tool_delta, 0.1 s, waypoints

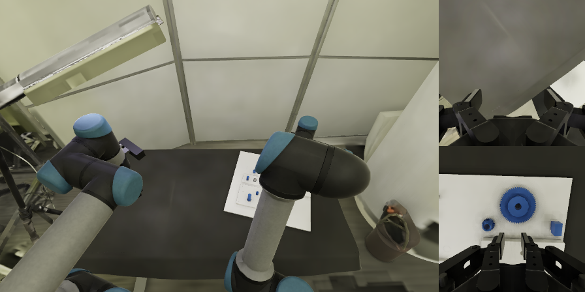R 352 903 713, 0 100 1, 97 0 -24, 25. L -317 650 429, 2 100 2, 78 0 -62, 85. Camera 970, -2 72 69, 100 2 0

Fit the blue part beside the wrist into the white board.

R508576508500499500501
